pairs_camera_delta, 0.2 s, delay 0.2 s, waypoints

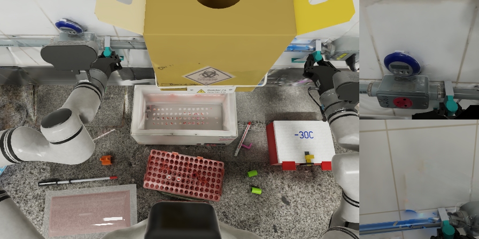R 381 -168 632, 7 -80 60, 100 8 0, 19. L -197 -176 622, -4 -62 78, 100 -3 2, 19. Camera 845, 0 -29 -96

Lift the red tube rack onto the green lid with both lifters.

R: position x=+2 y=+1 z=+7 rotation rx=-0.2 ry=-0.2 rz=+0.4 grip=+23 | L: position x=+2 y=+0 z=+6 rotation rx=+0.0 ry=+0.1 rz=+0.2 grip=+23
